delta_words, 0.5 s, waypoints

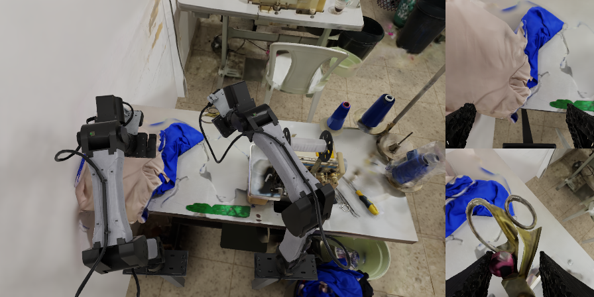R 18 701 540, -32 76 57, 75 -16 65, 48. L -236 679 415, 2 90 44, 100 -1 -2, 94. Camera 988, 2 85 52, 100 -3 0

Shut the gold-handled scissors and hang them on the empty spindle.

R right 70 up 48 away 34 tipaway 3 cw 14 tipright 2 close 7 L right 0
